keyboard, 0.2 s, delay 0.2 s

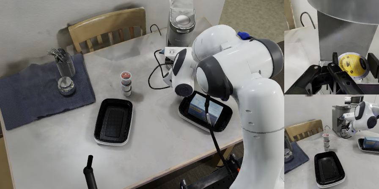R 177 1052 946, 5 40 91, 100 -2 -5, 49. Camera 1159, 0 83 56, 100 0 0

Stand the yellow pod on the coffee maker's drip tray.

> d1 x40
